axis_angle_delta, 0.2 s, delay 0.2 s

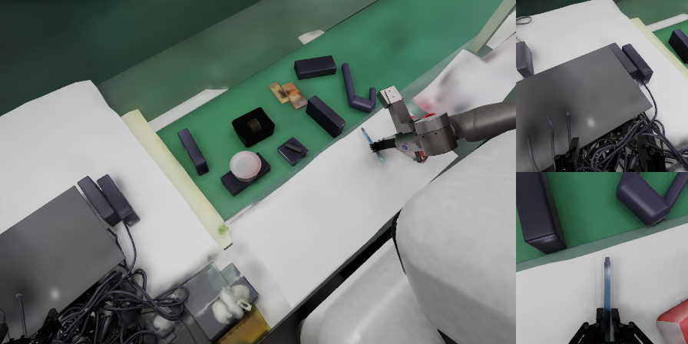R 296 -429 29, 46 -14 -88, -30 -95 0, 8. L 365 448 262, 75 -28 -60, -38 -93 -3, 70. Camera 112 167 841, 36 -29 -89, -63 -78 0

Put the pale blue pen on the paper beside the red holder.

right position: -0.2 0.1 -1.3; rotation: 0.17 0.30 -0.94 0.7; gripper: 2.2
